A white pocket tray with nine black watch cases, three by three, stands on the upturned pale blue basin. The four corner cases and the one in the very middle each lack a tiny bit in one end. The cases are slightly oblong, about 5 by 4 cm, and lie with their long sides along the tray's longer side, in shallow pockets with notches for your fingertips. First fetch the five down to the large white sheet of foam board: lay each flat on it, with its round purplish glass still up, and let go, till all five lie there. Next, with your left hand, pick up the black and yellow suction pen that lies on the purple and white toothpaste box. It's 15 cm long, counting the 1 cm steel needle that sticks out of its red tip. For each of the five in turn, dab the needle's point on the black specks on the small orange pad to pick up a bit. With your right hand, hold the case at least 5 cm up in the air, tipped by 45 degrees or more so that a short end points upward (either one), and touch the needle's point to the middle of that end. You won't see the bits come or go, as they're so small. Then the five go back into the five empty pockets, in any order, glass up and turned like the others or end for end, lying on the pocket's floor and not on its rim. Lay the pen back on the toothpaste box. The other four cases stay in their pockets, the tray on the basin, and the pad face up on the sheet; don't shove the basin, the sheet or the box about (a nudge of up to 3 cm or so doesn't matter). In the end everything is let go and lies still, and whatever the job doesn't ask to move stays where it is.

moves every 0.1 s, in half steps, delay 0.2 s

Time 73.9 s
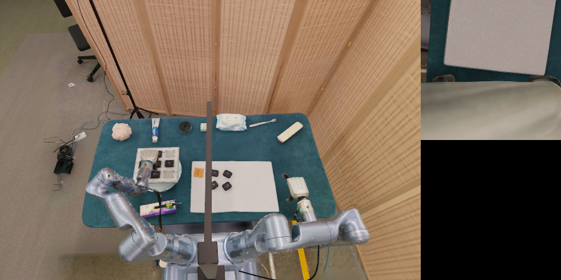C558 R592784357461589522487470595103e613698290 L421795396518598501502498600044e404693330

hold
L500502500
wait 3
L502514500
L502516500
L503510497498500500481
L502506490497500497481
L502504490497500497487
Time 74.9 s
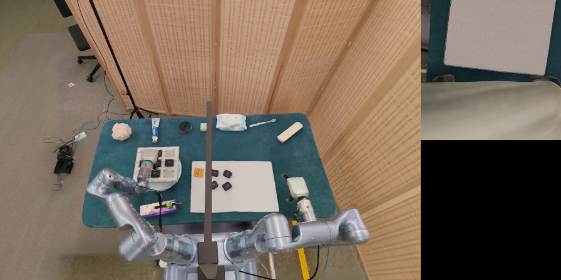C558 R592784357461589522487470595103e613698290 L421795398517598503502496600040e404694330

L502506490496500499488
L502508490496500499488
L504508493
L504506493
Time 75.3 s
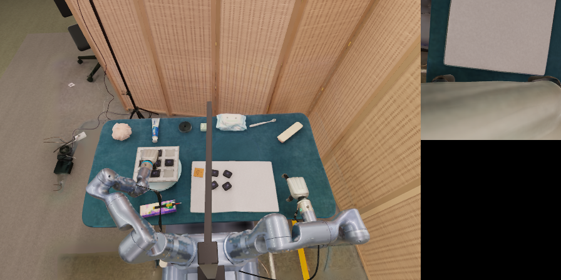C558 R592784357461589522487470595103e613698290 L421795397517598503502497600040e404694330

L502506492
L502506492
L500500500500500500490
hold
hold
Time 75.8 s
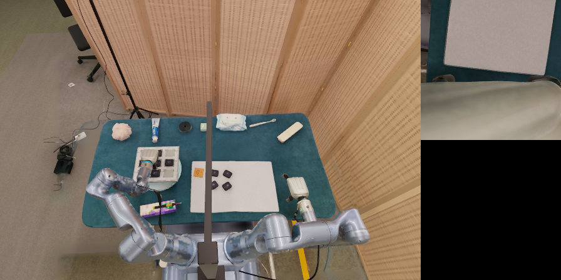C558 R592784357461589522487470595103e613698290 L421795397517598503502497600040e404693329

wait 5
L500494500
L500488500
L506480499
L511472498
L521472498
L529474496
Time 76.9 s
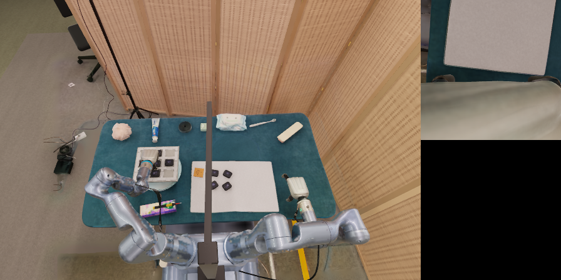C558 R592784357461589522487470595103e613698290 L422792396518598501502499600040e404691330

L547480492502498500490
L553484489502496500490
L565492485502496498490
L567496482
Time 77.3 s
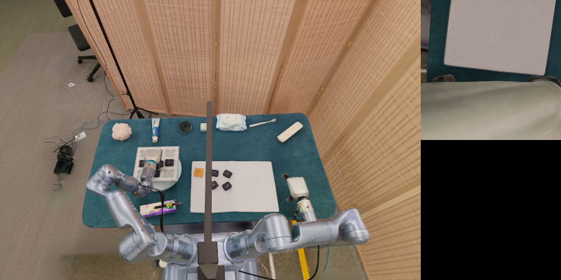C558 R592784357461589522487470595103e613698290 L430789393517599502500498600040e408689332

L569496482502496498490
L569494484
L569496482502496500490
L569496482
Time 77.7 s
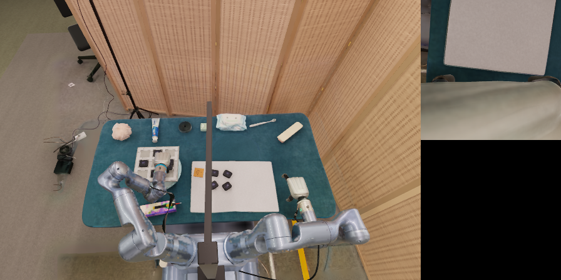C558 R592784357461589522487470595103e613698290 L443789388517599502497498600040e415693337

L570496480502498498490
L567496482504496499490
L568502480
L568506480502496500490
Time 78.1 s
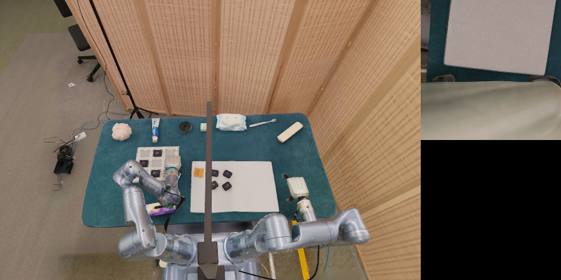C558 R592784357461589522487470595103e613698290 L456789383517599503495497600040e426699341

L561516482
L561524484502496498490
L552536485
L546544485502496500490
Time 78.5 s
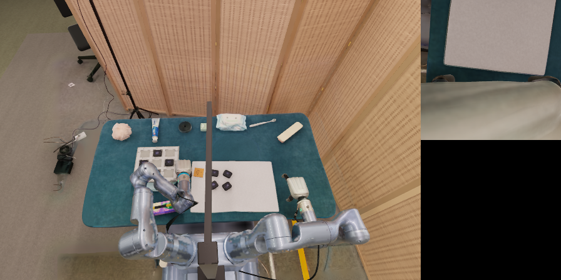C558 R592784357461589522487470595103e613698290 L469793379517599504492497600040e438708341

L539550488
L539550488502496498490
L524528495
L517528497
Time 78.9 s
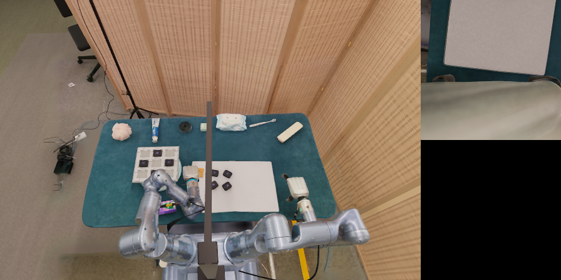C558 R592784357461589522487470595103e613698290 L477804375516599505490497599040e447717339

L516532501502496500490
L520536494
L513518499
L507514504
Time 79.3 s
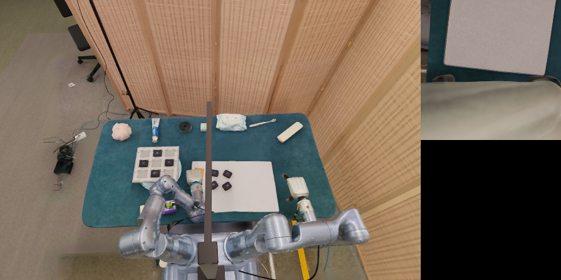C558 R592784357461589522487470595103e613698290 L480811374516599505488497599040e452723336

L505516505
L506516501
L503514503
L502512502
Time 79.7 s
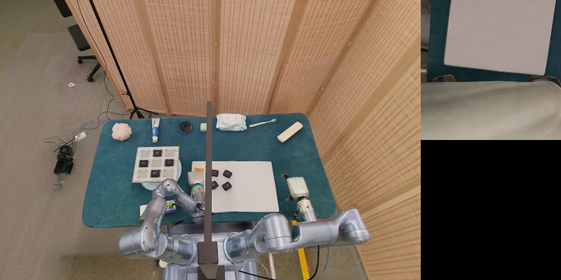C558 R592784357461589522487470595103e613698290 L481814374516599505489497599040e454726334

L501506504e515498499
L501506504e516496499
L501508506
L499508504
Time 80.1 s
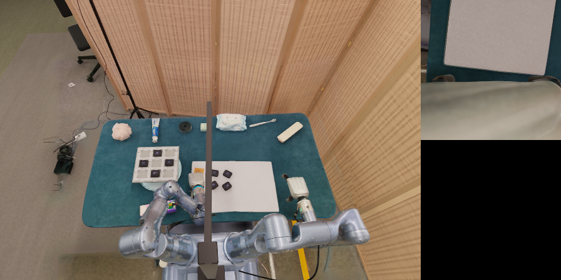C558 R592784357461589522487470595103e613698290 L482817374516599505488497599040e455727333

L502504502
L501502504
L501502504
hold
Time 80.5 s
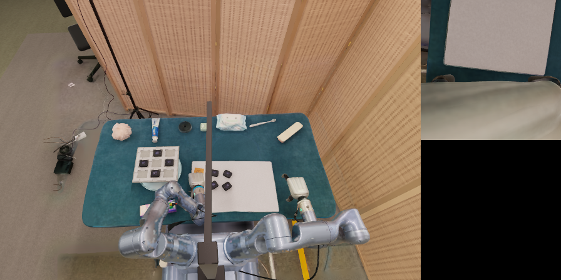C558 R592784357461589522487470595103e613698290 L482817374516599505488496599040e456727332

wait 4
L502500502
L502498502
L502498502500500498521
L502500502500500498521
L502500500500500498509
hold
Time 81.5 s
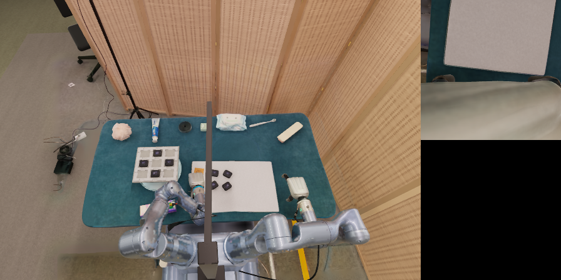C558 R592784357461589522487470595103e613698290 L482817374516599506489496599047e456727332

hold
hold
L500486498
L500472498
L489452506
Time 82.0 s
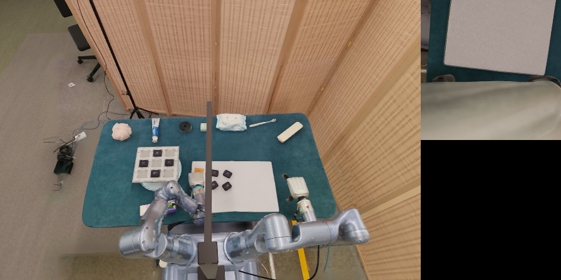C558 R592784357461589522487470595103e613698290 L482817373517598504489498599048e455726333

L480444506504498499500
L469440504505496497500
L459440501503496495500
L451442502
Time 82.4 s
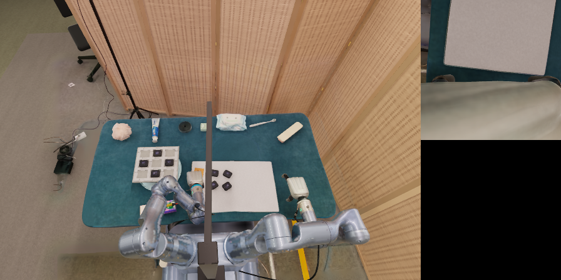C558 R592784357461589522487470595103e613698290 L479807372518598505488497599048e451720337

L449446501503498497500e453454519
L447448499501498494500
L445450499501498494500
L442454496503496495500
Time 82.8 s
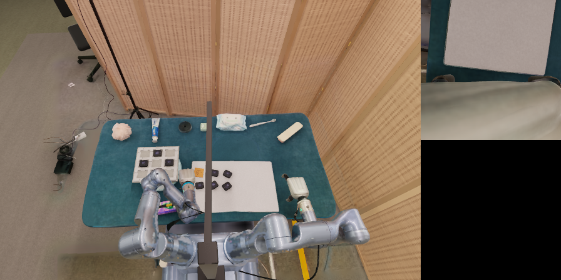C558 R592784357461589522487470595103e613698290 L469797371522597505487498599048e441712340

L438460493503498495500
L435468490503498495478
L433476488503496495478
L440490475501498494491
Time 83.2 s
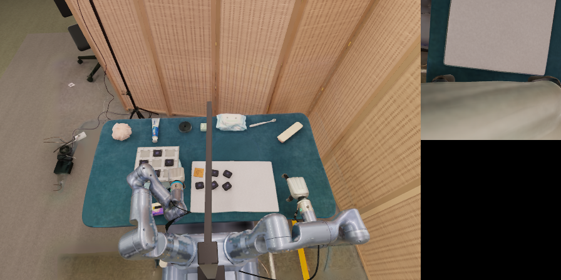C558 R592784357461589522487470595103e613698290 L457790368527596506485498599043e430706341

L444500464501498494500
L457512454501498494500
L466520450503498495500
L477526444501498494500
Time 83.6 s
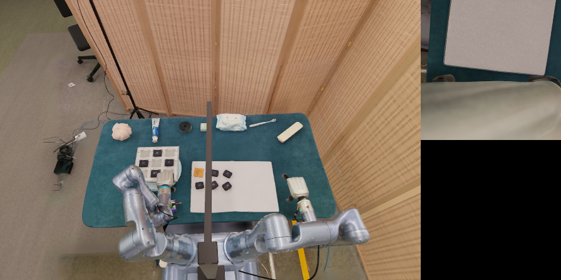C558 R592784357461589522487470595103e613698290 L446790361531595506483499599031e421707337

L481528443
L490514469500498498500e477538473
L490514478503498497500e472532469
L489516475505498495500
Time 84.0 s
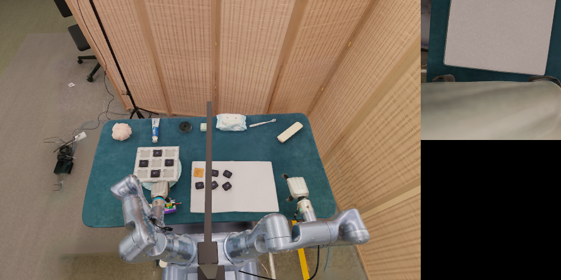C558 R592784357461589522487470595103e613698290 L443796350533594505483501599031e417717332

L488520469501498496500
L493510486
L493512494e480514477
L495514497e477516473
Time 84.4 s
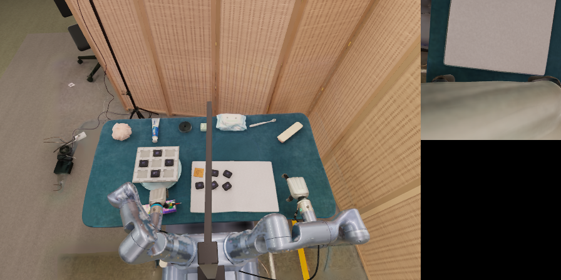C558 R592784357461589522487470595103e613698290 L441799344537593506482501598031e413722327

L497514495
L498512498
L498512498
L496510499e482508480
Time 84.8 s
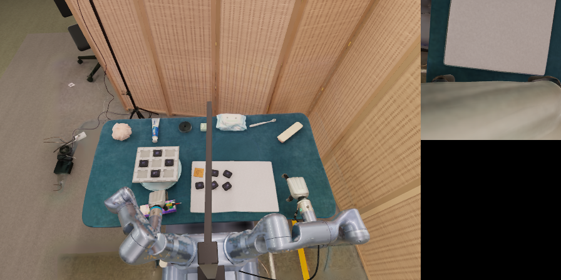C558 R592784357461589522487470595103e613698290 L441802343537593506481501598031e410725323

L496510499502500498500e479508475
L496506501
L497502503
L497500503
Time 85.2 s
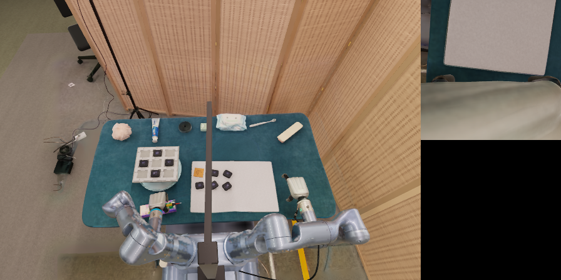C558 R592784357461589522487470595103e613698290 L440805342537593506482501598031e408727321

L499498506
L499496506
L499496506
L499496506
L499498504
L499498504
hold
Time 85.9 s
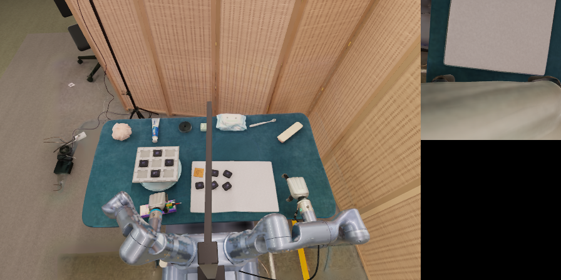C558 R592784357461589522487470595103e613698290 L440805342537593507481500598031e408727320

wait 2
L498508500
L498514500
L499518496
L499518496500500500494
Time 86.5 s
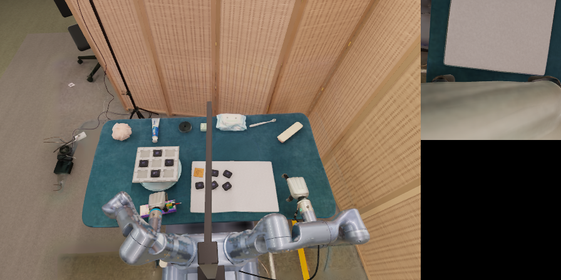C558 R592784357461589522487470595103e613698290 L440806343537592508481499598031e408728320

L499518496500500500494e488508481
L501514496e486506481
L500510498498500500492
L498510500498500500492
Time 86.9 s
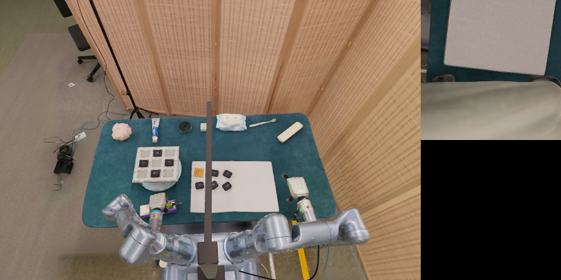C558 R592784357461589522487470595103e613698290 L440809342537592508482499598026e407729318

L498506498498500500483
L498504498500500500486
L499504496500500502493
L499502496500500502493
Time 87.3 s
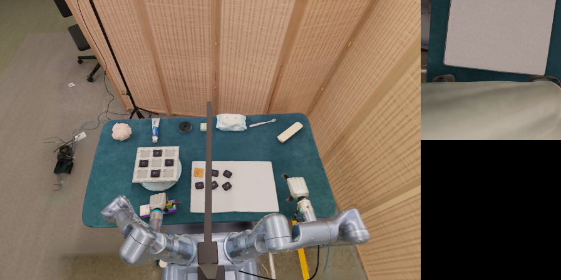C558 R592784357461589522487470595103e613698290 L440810343538592508482499598013e407729317

L499502496498500500493
L499502496
L498502498
hold
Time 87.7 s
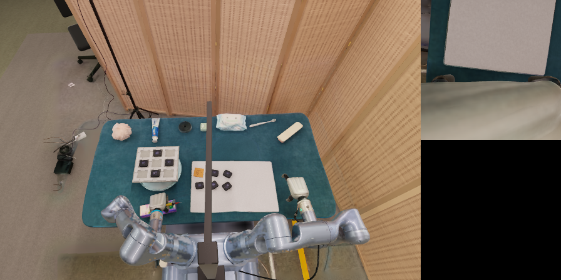C558 R592784357461589522487470595103e613698290 L440810342538592508482499598012e407729317

hold
R491502502500498500460 L500494498
R482504506498498500460 L500486498
R467508511496496501477 L500476502
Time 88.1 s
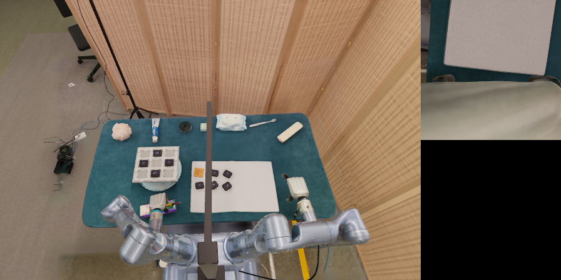C558 R592785357461590522486470595080e613698290 L440809342538592507482500598012e406729317

R458510514496494501493 L499468506
R445512517496492501500 L503460513503504503493
R437514519493490503500 L506454520505508503493e483476503
R432514520493490503500 L513450535507514506493e483464511
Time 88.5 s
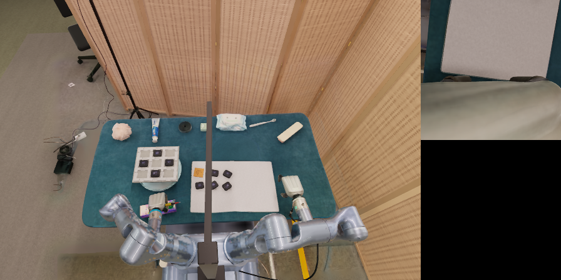C558 R584787360461590518482473595055e613699293 L440804342537593506483500598012e405726319

R434514521494490501500 L517452545507516506493
R432514520493490503500 L525458554509522508493
R434514521493490503500 L524466558508526510493
R434514521494490501500 L524468560508526510493
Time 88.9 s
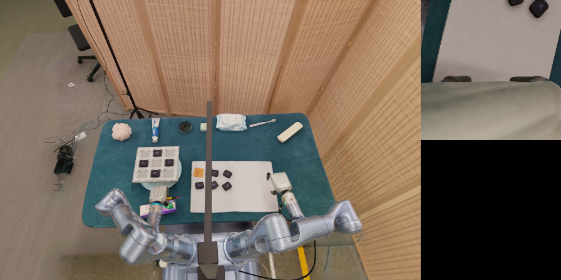C558 R571790364459591511476478594055e611702300 L443795350532594506495495600012e404718323

R434514521494490501500 L524468560508526512493
R432514520493490503500 L526472561510528512493
R432514520491490502500 L526476563510528510493e513446523
R432514520491490502500 L525482565510528510493
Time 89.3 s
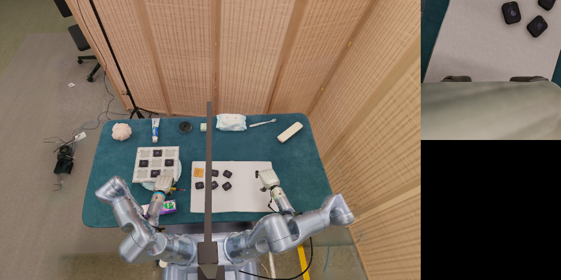C558 R558793368459591504469482593055e608705307 L448790361526596505514491599012e407707330

R433514518494490501500 L527486567510528510493
R433514518494490501500 L529490565510526512493
R432514520493490503500 L527492565510526512493
R434514521494490501500 L529496565508528512493
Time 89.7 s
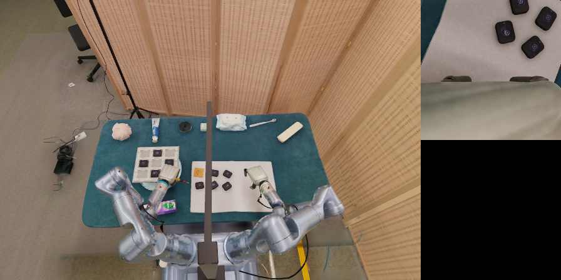C558 R544796372458591496462487592055e603708315 L452788374519598507534487593012e411697334

R435516519494490501500 L527500565510528512493
R434514521494490501500 L527510563510528512493
R435514519492490500500 L526518559508528512493
R432516514492490500500 L525524556508528512493
